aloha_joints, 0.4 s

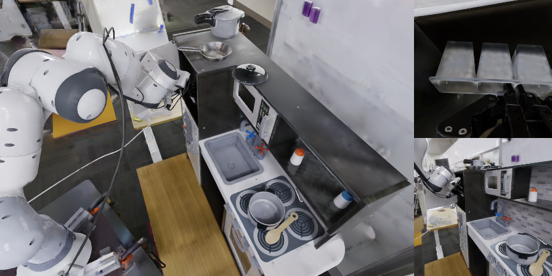R joints 6 37 10 -95 -72 140 104, 767 122 129, 57 -40 -71, 58 81 1, 7. Camera 189 -473 816, 46 47 -75, 71 -70 0
[0.112, 0.645, 0.182, -1.666, -1.253, 2.448, 1.818, 0.08]

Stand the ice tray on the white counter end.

[0.108, 0.607, 0.199, -1.686, -1.219, 2.429, 1.781, 0.00]
